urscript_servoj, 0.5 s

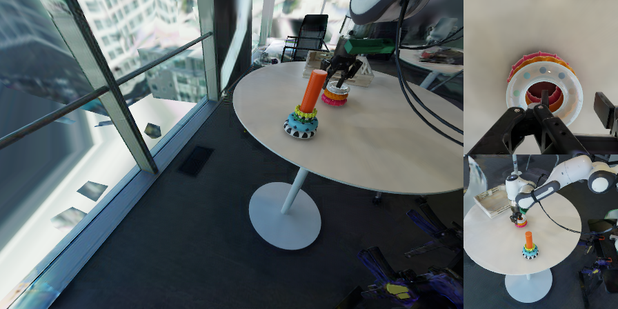R joints -25 52 11 -71 -10 123 16, 722 -231 67, 0 0 -100, 48 87 0, 54. Camera 356 454 378, 59 -37 -72, -52 -85 1
servoj([-0.4379, 0.9071, 0.1929, -1.2363, -0.1708, 2.1402, 0.2749])
rq_move(99)

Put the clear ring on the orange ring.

servoj([-0.4399, 0.8765, 0.1974, -1.2393, -0.1653, 2.1112, 0.2731])
